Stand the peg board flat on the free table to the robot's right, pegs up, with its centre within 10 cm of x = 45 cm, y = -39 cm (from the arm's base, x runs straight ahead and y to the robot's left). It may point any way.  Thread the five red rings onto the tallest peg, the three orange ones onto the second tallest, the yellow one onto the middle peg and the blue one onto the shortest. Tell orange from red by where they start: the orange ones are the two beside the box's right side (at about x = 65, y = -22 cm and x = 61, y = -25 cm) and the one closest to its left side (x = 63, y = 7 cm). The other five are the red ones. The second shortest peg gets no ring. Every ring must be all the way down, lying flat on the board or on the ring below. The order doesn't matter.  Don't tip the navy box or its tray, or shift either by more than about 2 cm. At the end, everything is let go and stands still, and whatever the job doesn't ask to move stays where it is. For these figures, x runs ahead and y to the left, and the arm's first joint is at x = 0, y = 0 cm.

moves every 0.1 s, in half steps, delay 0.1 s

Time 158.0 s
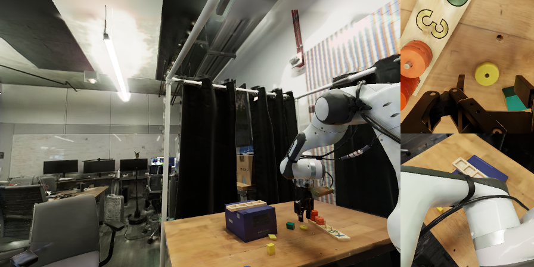C492 R630591470496600506414500450060e616470362

R500504500489486493500
R508498500492494494500
R513494500494498494500
R513492500494498494500
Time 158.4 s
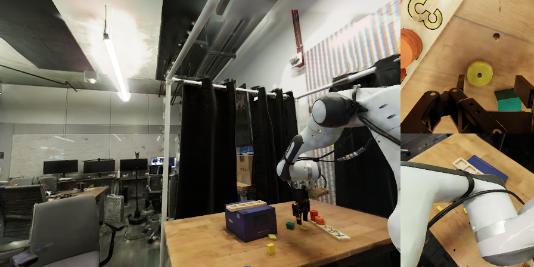C492 R628593470497600503418499443060e615472364

R513492500494498494500
R513494500494500495500
R511494501
R509498502
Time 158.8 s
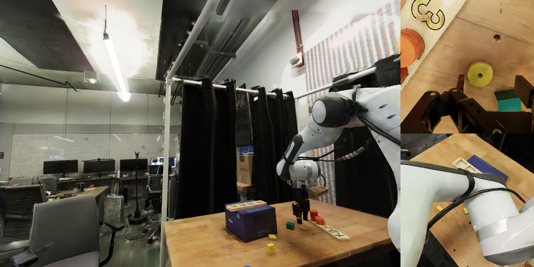C492 R628592470498600502418499442060e615472364

R506500500
hold
hold
hold
